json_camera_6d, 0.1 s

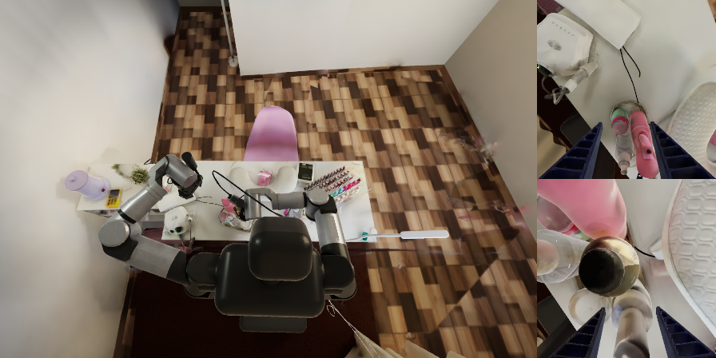R -110 174 1139, -23 23 95, 51 -80 32, 57. L -346 56 1015, -13 28 95, 51 -80 31, 55. Camera 1234, -1 -38 -92
{"right": {"position": [-0.110, 0.174, 1.139], "rotation": [-0.828, -0.557, -0.061, 0.512, -0.797, 0.319], "gripper": 0.057}, "left": {"position": [-0.346, 0.056, 1.015], "rotation": [-0.850, -0.525, 0.038, 0.509, -0.802, 0.312], "gripper": 0.055}}

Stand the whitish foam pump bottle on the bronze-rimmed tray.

{"right": {"position": [-0.109, 0.174, 1.138], "rotation": [-0.829, -0.556, -0.063, 0.511, -0.798, 0.319], "gripper": 0.058}, "left": {"position": [-0.347, 0.056, 1.015], "rotation": [-0.851, -0.524, 0.037, 0.508, -0.803, 0.313], "gripper": 0.056}}
